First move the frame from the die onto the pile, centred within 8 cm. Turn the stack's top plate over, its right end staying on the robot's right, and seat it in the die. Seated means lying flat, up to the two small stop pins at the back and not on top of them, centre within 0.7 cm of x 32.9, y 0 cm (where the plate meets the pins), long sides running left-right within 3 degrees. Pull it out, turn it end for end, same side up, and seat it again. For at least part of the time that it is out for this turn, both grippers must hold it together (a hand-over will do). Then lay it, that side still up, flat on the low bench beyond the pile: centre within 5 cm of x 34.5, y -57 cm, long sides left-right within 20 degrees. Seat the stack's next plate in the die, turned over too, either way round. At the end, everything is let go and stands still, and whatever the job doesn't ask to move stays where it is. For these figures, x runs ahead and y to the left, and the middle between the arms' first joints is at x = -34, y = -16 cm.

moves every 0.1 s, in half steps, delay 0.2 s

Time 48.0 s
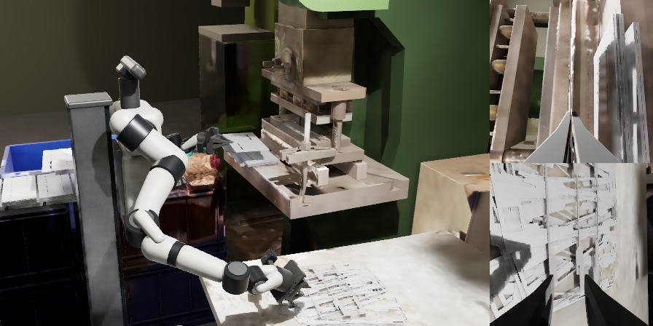C522 R545726577561559553564424511026e437677572 L491682769593497463500600490001e380691742

R533488561503486499500 L511470474474508507500
R526494558502488501500e531502508 L509478473478510506500
R527486556502488496500e527504509 L508478480480510507500
R526488564502486496500 L510472480475512509500
R519494560503488497500 L508474480479510509500
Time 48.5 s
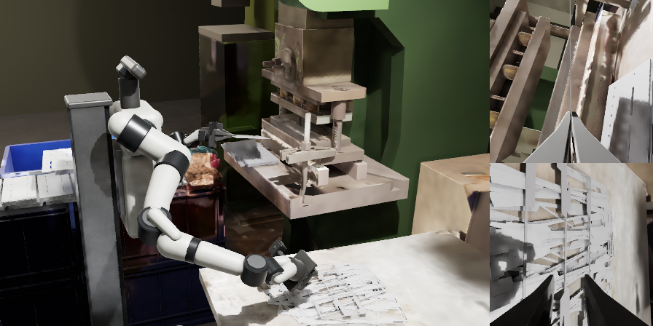C522 R551724590555558560564424515026e444676572 L493674763590492458495596472001e377687745

R520488558502488494500 L508476481483512510500
R519486564501488492500 L507470483480514511500
R514488560500488494500 L507476488482512512500
R511488558501490492500 L509478489482514512500
R508488566501488492500 L510476491479518513500
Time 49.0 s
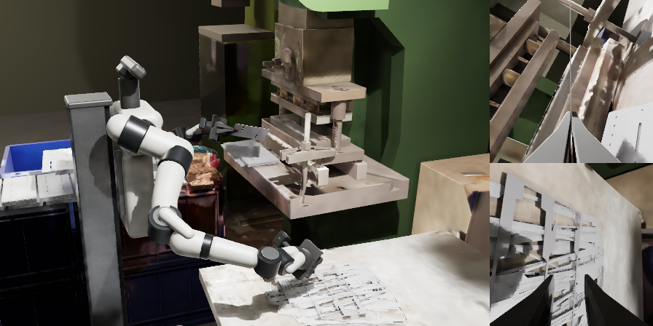C522 R555723606548556567560423522026e450676574 L495667759586490450483587454001e376681751

R502490564503488493500 L510476496485516509500
R502488559500488489500 L513472501487514510500
R497486566499488487500 L513474499482516512500
R494486562501488487500 L512476498485516509500
R494486558500490485500 L513476499485516509500
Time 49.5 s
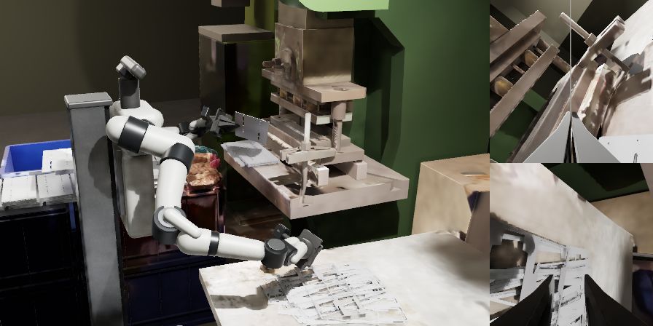C522 R555721623543554572552419529026e452677577 L497660756578488439466574442001e378674757

R491486563499490482500 L513474501482516512500
R490484563500490485500 L511474500487514510500
R488486556500490485500 L511476500487514510500
R486480561499488480500 L513480499482516512500
R482482560500488483500 L511480500485512511500
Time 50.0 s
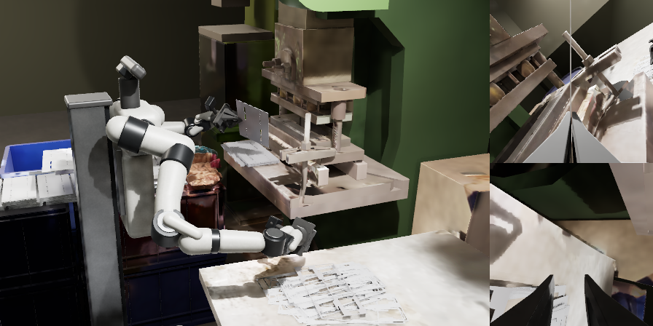C522 R552719637543550575540415534026e451681579 L499655755570485431452563438001e382669762

R479478552503488482500 L512478498484512513500
R474474554504486480500 L512478496481516516500
R476478544504488484500 L510482497487514512500
R468476541504486484500 L509480499488512514500
R460470544506482481500 L512480498483516521500
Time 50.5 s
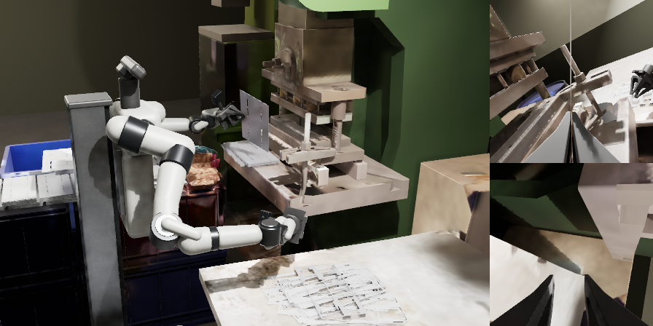C522 R547713650541543580522410537026e449684581 L502651753563481424437544436001e386664765

R469474535506486485500 L508486497490512515500
R473472528506486485500 L507484499490512513500
R462464536506482481500 L509484499485514522500
R471470529506486485500 L507486499490510515500
R473470528506486485500 L505486498492510514500
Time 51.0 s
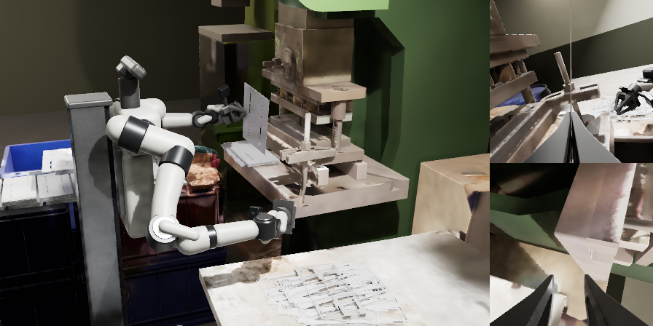C522 R538708660535535587506407535026e448686582 L504648752556479420424524440001e389660767

R469464535505482483500 L505490498485514522500
R472464532506484485500 L504492500489510517500
R474462533505484487500 L504490500491508516500
R469458539506482485500 L503496497486512523500
R472460538505482487500 L503498499488510519500
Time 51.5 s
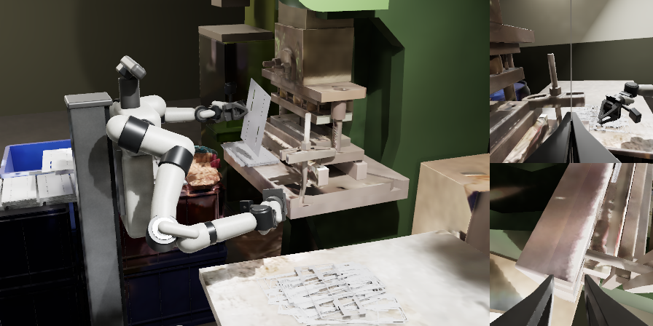C522 R531700668526527592490405531026e447686583 L505646751552478417416505446001e391655769

R477456536506482485500 L503496499489506517500
R473450539507480483500 L501498498486508523500
R475454535508484486500 L501500498490508520500
R476452533507484488500 L501498498491506518500
R472450538506482485500 L501498498486506523500
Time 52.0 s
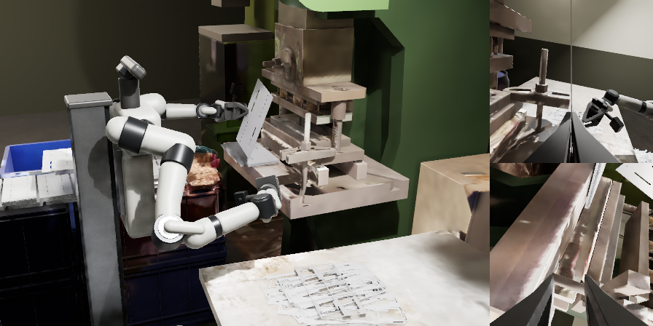C522 R524690677514521597475406524026e451686584 L505646749549477416413481455001e392651770

R475450535506482485500 L501500498489506521500
R477448534508482486500 L500502500490506520500
R475446540508482486500 L502502501488504523500
R477450534507484488500 L502502501489504521500
R477448536508484486500 L502502501491504522500
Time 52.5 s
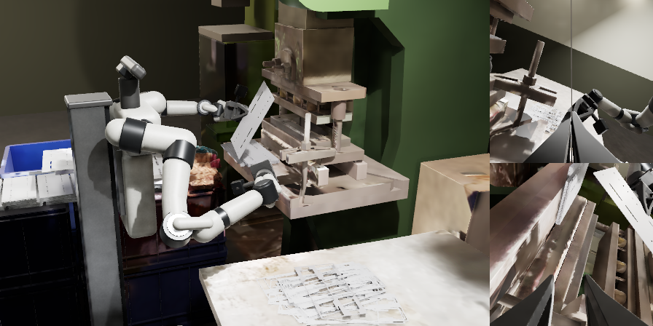C522 R517678687500515599462408514026e458685587 L505647748547476415416458465001e393648771

R475448540510482487500 L501502503490504524500
R475450535509484489500 L501502503492502520500
R480446533510482491500 L501502503490502524500
R477442536511476494500e544494540 L499506502488504530500
R488452525511482494500e533498535 L501504503494502521500
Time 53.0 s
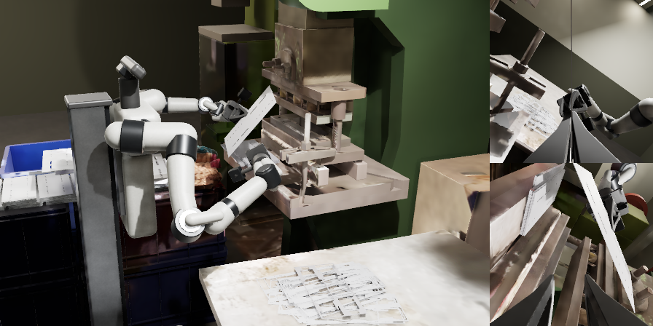C522 R510666696487508599454411501026e465684592 L504649747548477415426438475001e394645772

R487458531509486495500 L499502502494502519500
R479466541507484499500 L496504500490504524500
R482468540507486499500 L497506501491502522500
R491480533503494497500 L497506501493502523500
R492494531 L496506500492504525500
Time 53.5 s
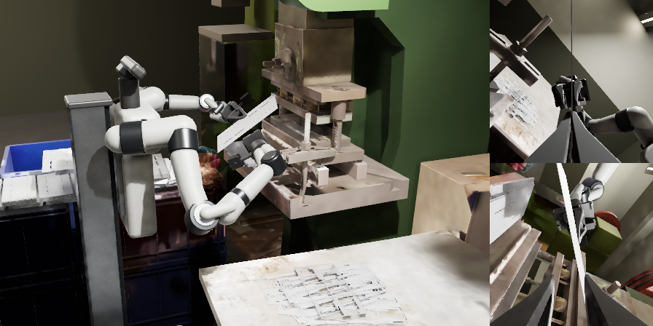C522 R506657704473502596453413488026e472682599 L503651746549480415439423483001e396642772

R495500528 L495506502494502521500
R500500517 L499500502498500510500
R503502514
R502502516
R500500517
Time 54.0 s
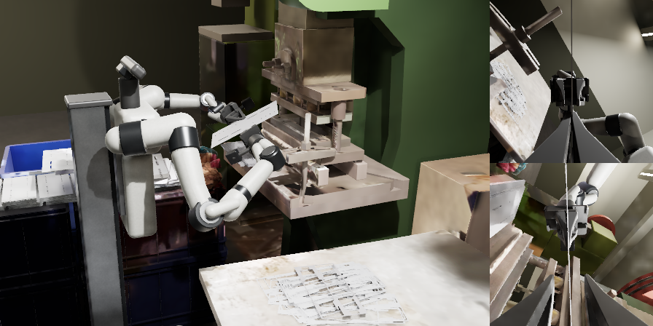C522 R503656710470501595453413486026e475683604 L502652745550483415451414489001e396641772

R500500515
R500502515e500510517
R502502516
R502502512
R500504504
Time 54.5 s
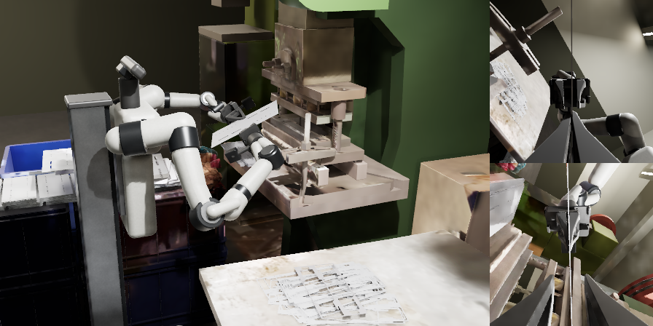C522 R503655714471501596453413486026e475684606 L502652745550483415451413489001e397641772

R502504501
R502502501
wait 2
R499502513499502497494
R495502522499502497494
R494498519
R498496514
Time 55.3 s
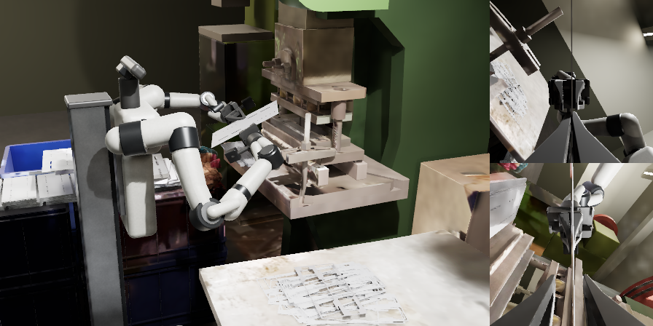C522 R502656716471502596452413487022e475684608 L502652746550483415451413489001e397640772

R498496514
R498498514
R501500513500502500495
R501500513500502500495
R499500513
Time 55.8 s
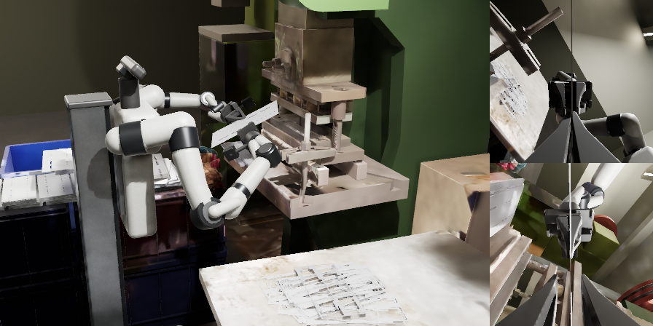C522 R501656719471502596451414487019e475685611 L502652746550483415451413489001e397640772

R501498509500500500486
R503500503500500500486
hold
hold
hold
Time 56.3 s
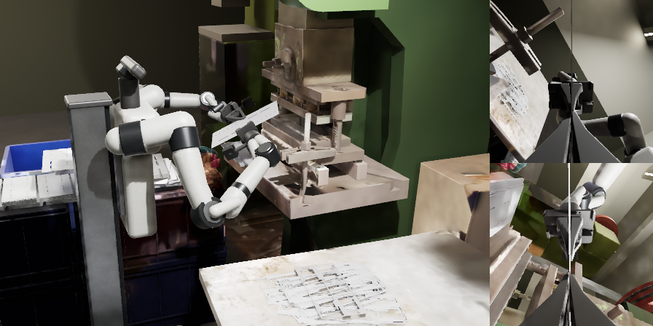C522 R500656721471502596451414487001e476685612 L502652746550484415451413488001e397640772

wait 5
L500500500499500502524
L500500500500500500524
L501498498498500499516
R496492500
R496494500
R496494500
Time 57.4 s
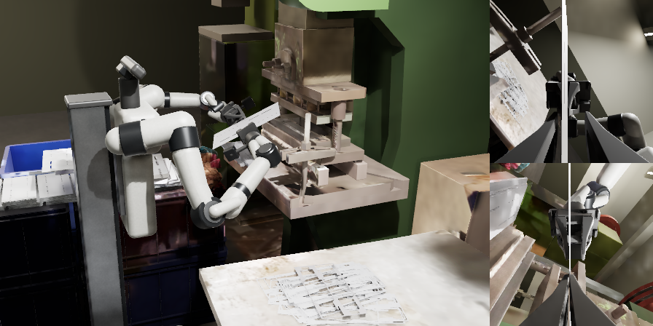C522 R501657721472503596451413489001e476685612 L502652746550484415452413488023e397640772

R496494500
R498496499 L494502510
L487504521
L484502543502500496500
L485500563505500493500
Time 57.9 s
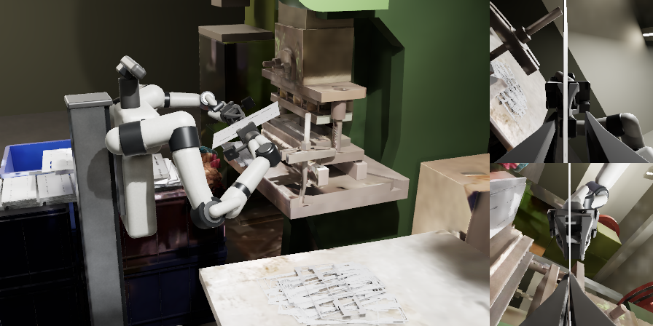C522 R501657721472503596451414488001e476685612 L501651746550483415451413489023e397641772

L508478555504500484500
L532456537504500474500
L536444523506500470500
R501500513498504514500 L537438521507500466500
R501498524499508528500 L541442527510498465500
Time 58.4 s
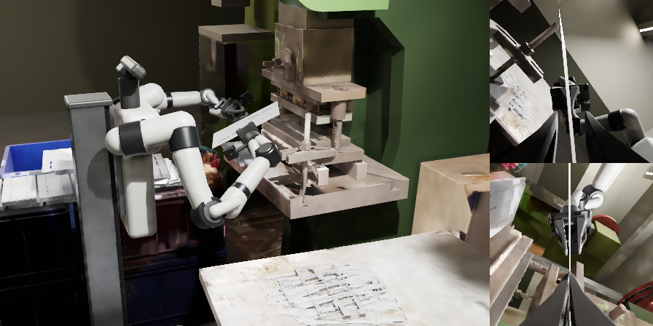C522 R501657721472503596451413488001e475685612 L504647759548478415440421486023e402644772

R499506519497506523500 L530456517506498474500
R504506521496510524500 L514458514508496471500
R508506529495512533500 L505460519512494464500
R508504533496514535500 L499462519519490464500
R512500535495516535500 L495474517519488469500
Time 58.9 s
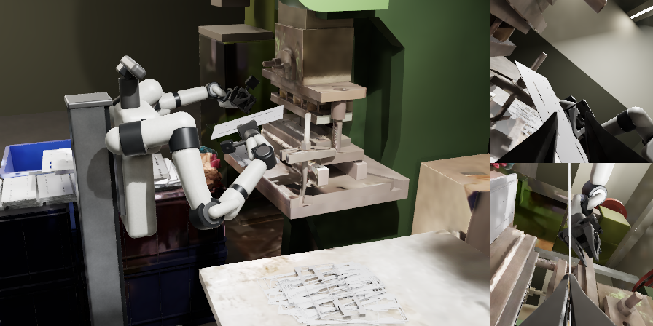C522 R502655727479499598469405492001e474686613 L509636764544473414423439479023e408646771

R515498536495516535500 L492484514522484472500
R519496538495518533500 L493488517524482473500
R532496548497526523500 L494490515525480476500
R538494554500530515500 L497494514526478478500
R523496533500518506500 L499500508517486490500
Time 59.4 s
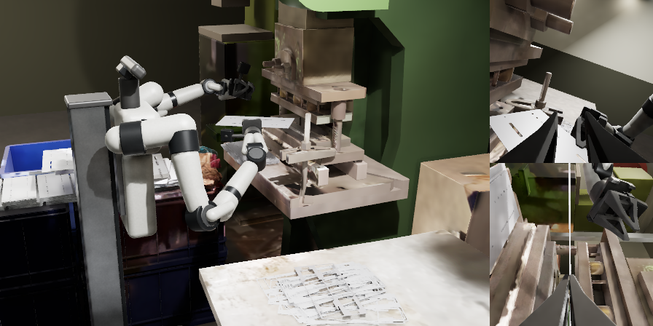C522 R509655737499499600500400499001e471690618 L508627768548476416413472459023e404649771

R527498530500520500500 L499502508517486490500
R542502541498532495500 L498498510524480484500
R544498546500538494500 L495494511528476479500
R544496540502538494500 L496498509527476481500
R541498532503538497500 L496504509526476483500
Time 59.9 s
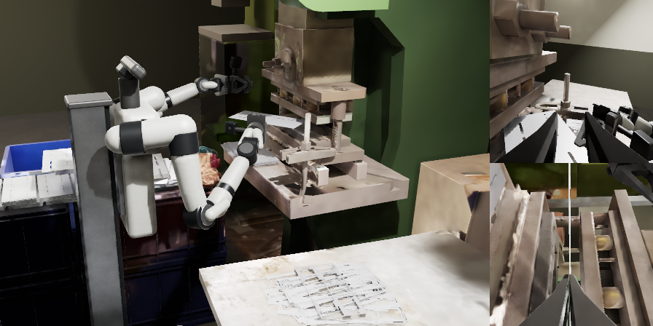C522 R517655746522501597501400501001e468693628 L507625770556482419417493444023e399653770

R537504530503538499500 L494504509526476483500
R536508528503538499500 L494502509526474483500
R537512526503538499500 L495502507526474483500
R540512525503536499500 L495504507525474482500
R535510525501530498500 L495504507522476483500
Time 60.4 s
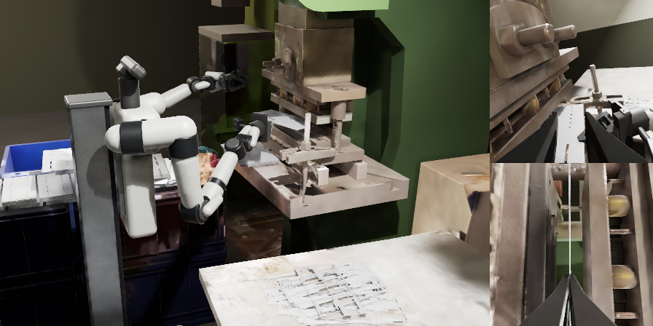C522 R530658754558500581501400500001e464694642 L505623771572490431434524428023e393659768

R525504519502520496500 L495506507515484489500
R517502516502514496500 L496504505512486492500
R516502513502512496500 L498500506512486492500
R514504514502510496500 L497498503512488492500
R510502513502508496500 L498500506509490493500
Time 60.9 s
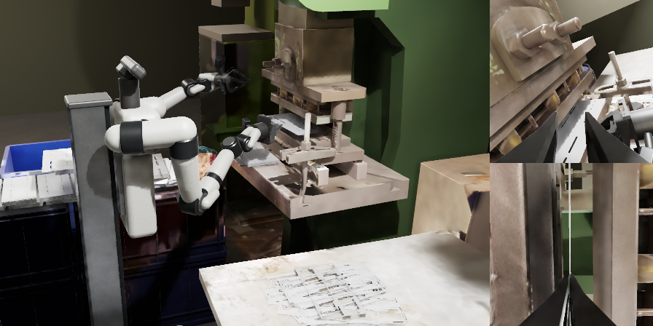C522 R537661758572501569502400499001e462693652 L504623772579491440447539425023e390663766

R509498510502506496500 L498500504509490495500
R508496507500506496500 L498500504506492496500
R505494504 L494498504515484489500
R501492503 L491498507524474484500
R499492502 L490502504525472482500
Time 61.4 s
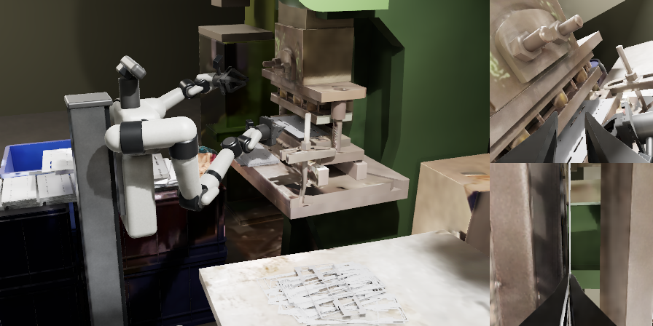C522 R540664760576501565502400499001e461691656 L504623773583491446456548424023e388665765

R499492502 L490504504524472484500
R499492502 L494504504515482491500
R499492502 L497500503504494495500
R499494502 L498500504
L498500504
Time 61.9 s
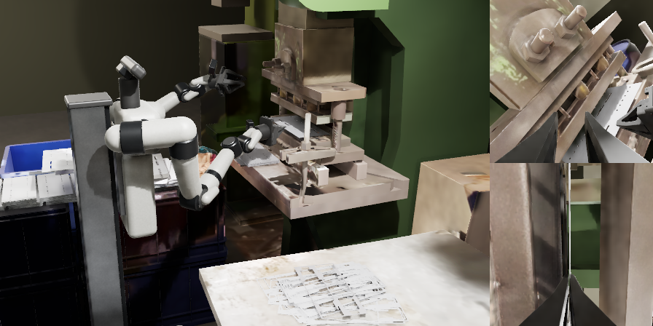C522 R540664760576501565501400499001e461691656 L502623773591489460476565428023e384670761

L498500504
L500502504
hold
hold
hold
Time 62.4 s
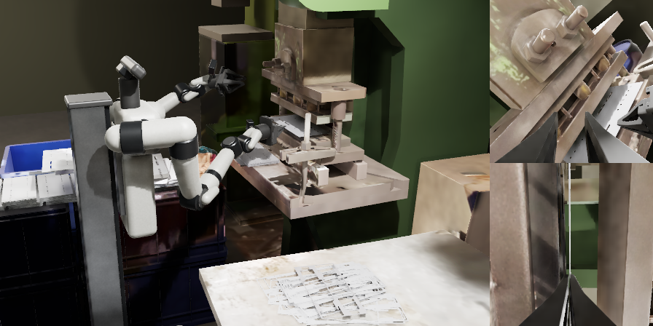C522 R540663760577500564501400499001e461691656 L502622773591489461477565428023e384671761

R504504502
R507506503499500502500
R509506504
R514510503
R516510502499500502500
R510506502
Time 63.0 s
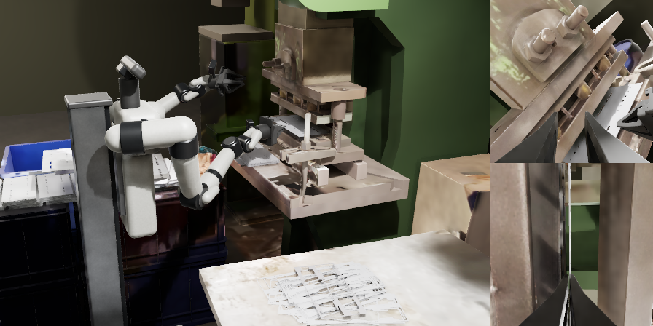C522 R540664761576500564500400500001e462690657 L502622773591489461477565428023e384671761

R507506503
R512504503
R513504501
R510504502
R507504503
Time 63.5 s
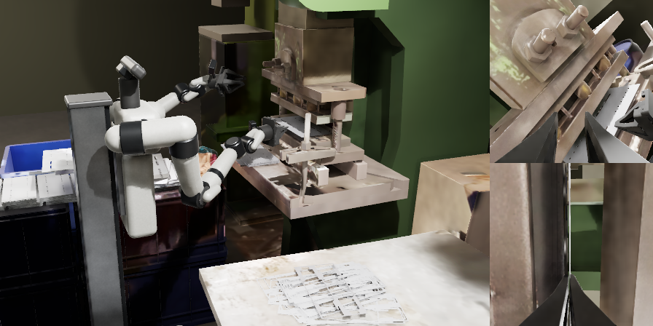C522 R543665762576500564500400500001e463689658 L502622773591489461477565428023e384671761

R510502502
R511502500
R510502502
R508502501
R500500500500500500500
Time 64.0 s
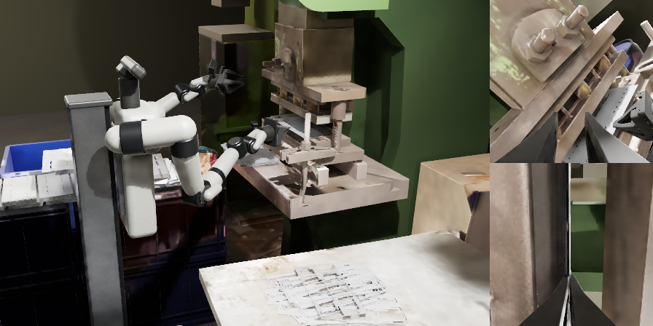C522 R544665763576500565500400500001e463689659 L502622773591489461477565428023e384671761

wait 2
R503504499
R503504499499500502526
R500502500500500500526
R498504499499500502518
R499506497
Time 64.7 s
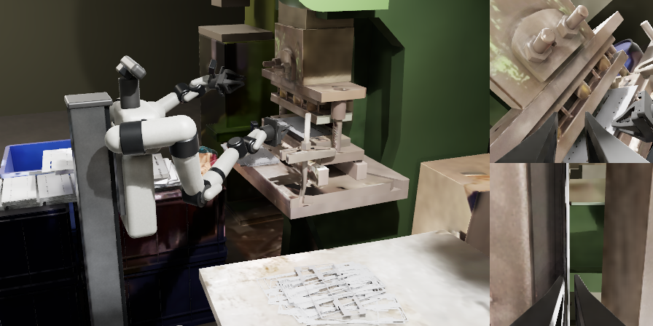C522 R544665763576499565499400500023e463688659 L502622773591489461477565428023e384671761

R501508498
R500506500
R500504500
R500506500
R500504500
hold
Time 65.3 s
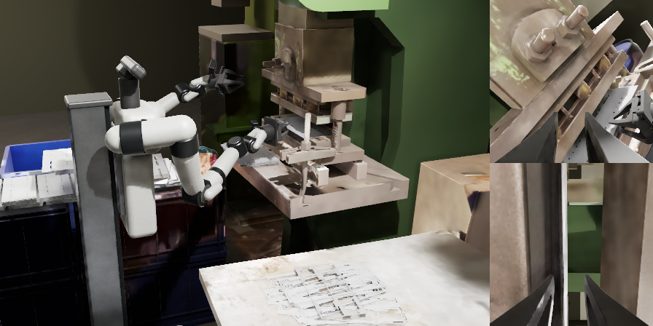C522 R544664763576499565499400500026e463688659 L502622773591489461477565428023e384671761

hold
hold
R500502500500500500475
R500502500500500500475
R500500500500500500489
hold
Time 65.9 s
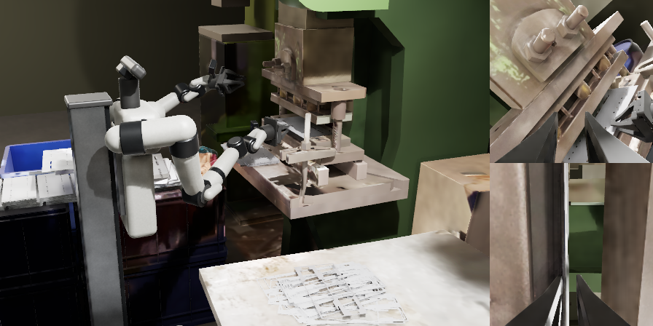C522 R544665763576500565500400500007e463688659 L502622773591489461477565428023e384671761

hold
hold
R496490498
R494484498
R485478494
R477474493
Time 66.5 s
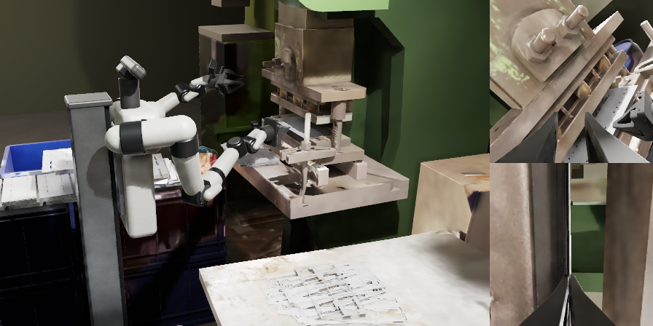C522 R544665763576501565501400501001e463689658 L502622773591489461477565428023e384671761

R457474484502490496500
R443478477501482498500
R436480476503472499500
R438488481500464500500
R443490481500462500500
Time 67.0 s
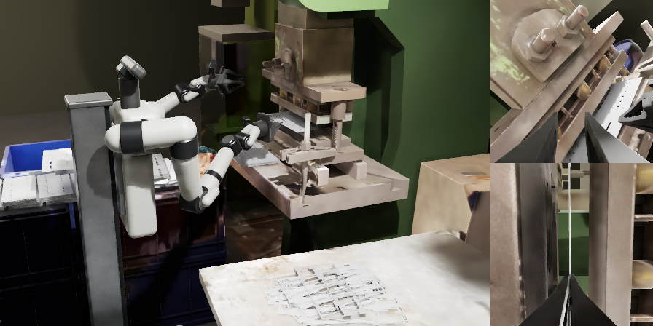C522 R533659759568499573500400499001e462693651 L502622773591489461477565428023e384671761

R451488478500464500500
R452492476500464500500
R445494475501462498500
R449494473501462498500
R449494471501462498500
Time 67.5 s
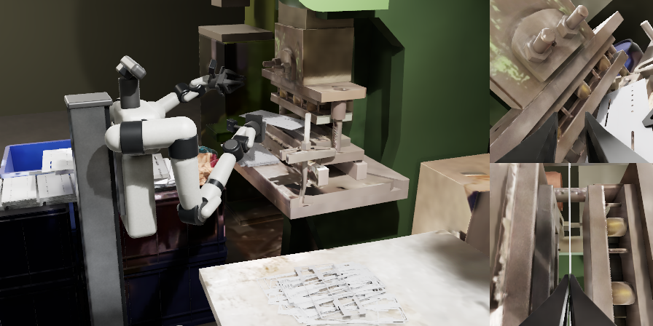C522 R518657754538500592500400500001e464695637 L502622773591489461477565428023e384670761

R452490470501462498500 L501500487512512498500
R450488469501462498500e528482453 L502500473521522496500e510472519
R452482463501464503500 L505500467526528495500
R455480456500464504500 L502492462528530494500
R466480456498470514500 L502494464528530494500
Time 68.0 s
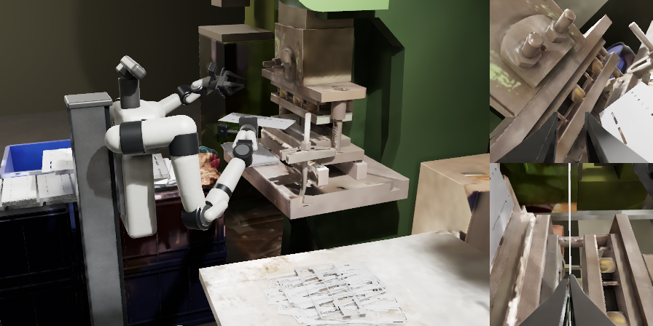C522 R506657748508500600501400500001e468693626 L502624770587489452473571435023e385669762

R475476460499474523500 L501492466526530493500
R481474462498476527500 L500492463525530493500
R486474464498478527500 L498492462523530492500
R490472461498476527500 L496492462522532494500
R494472461498476527500 L494490461520534493500
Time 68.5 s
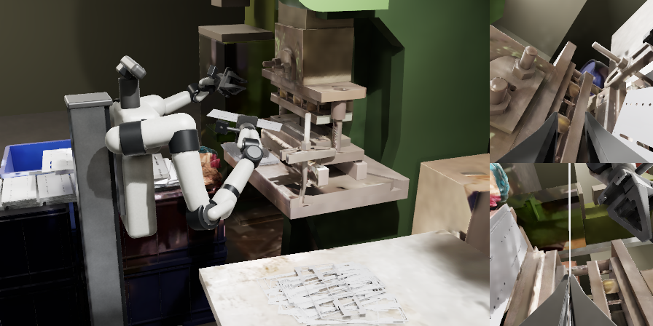C522 R499653738482500598520402504001e472689618 L503624761570496429463584460023e393661767

R504474458498478527500 L491488458516536493500
R509476456498476527500 L488486454511536494500
R512470449498476527500 L481488451502534501500
R516466444498478527500 L475492449495534507500
R518464440499476528500 L474514457487528512500
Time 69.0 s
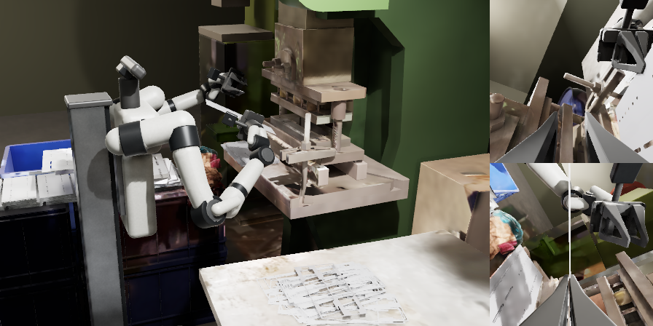C522 R498647727461495592544411514001e476684612 L501625750545505411457589483023e403657769

R520466439499476528500 L475530466481520514500e485504500
R515480463500488515500 L485526483487510510500e481494503
R514482467500490511500 L489528491490506509500
R511480461501486513500e510480485 L488516493487506505500
R517478459502486512500 L488518493487506505500
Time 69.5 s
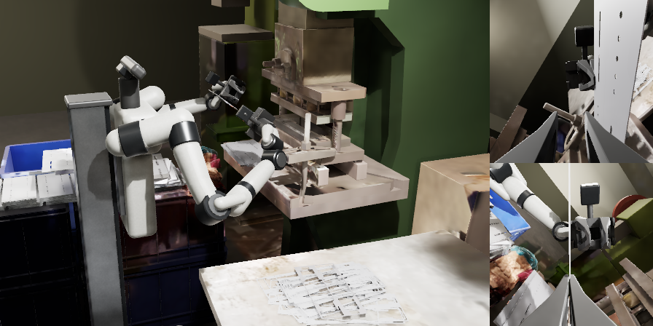C522 R502640714447486584558422524001e480678606 L496630741528498404447583482023e403658769

R514482467503490508500 L490524494489506506500
R508486481502494505500 L491512494494504504500
R503492493 L491508494492504503500e492492503
R502494496 L491510496490504504500e490492503
R501496498 L493514497491504505500
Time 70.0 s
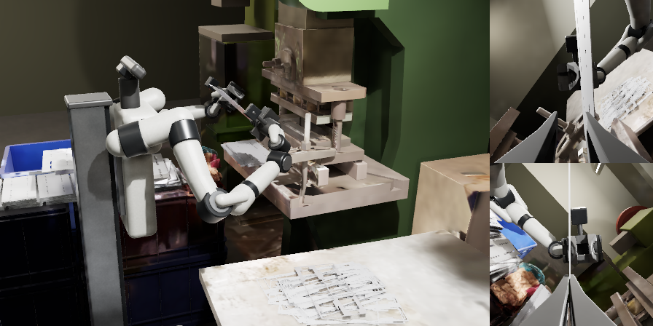C522 R504637707441481578562427529001e481676604 L494634740525490404443579477023e401660768

R501496498 L493510497492502503500
R503496499 L491510494492504503500
L493512497490504503500
L493512497492504503500
L494506498e494490504
